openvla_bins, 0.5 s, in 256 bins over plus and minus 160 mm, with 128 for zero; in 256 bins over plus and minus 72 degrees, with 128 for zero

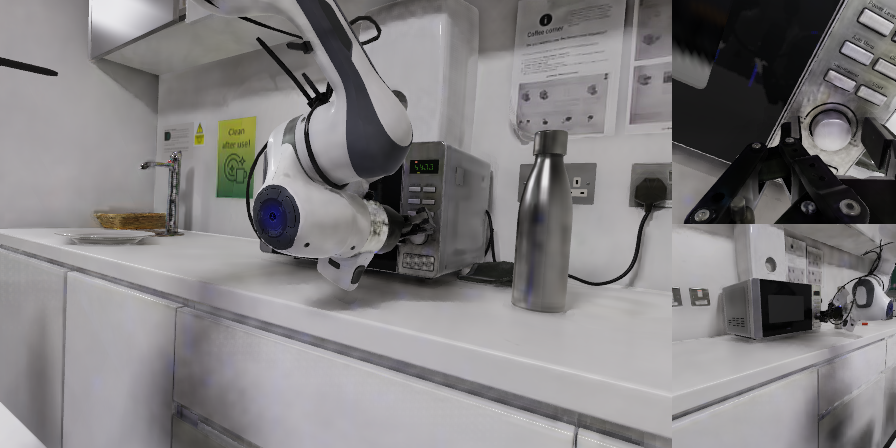R 136 16 709, 59 7 80, 77 -35 -54, 52. Camera 131, 5 -100 -4

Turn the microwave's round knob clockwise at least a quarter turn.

128 128 128 128 128 128 150
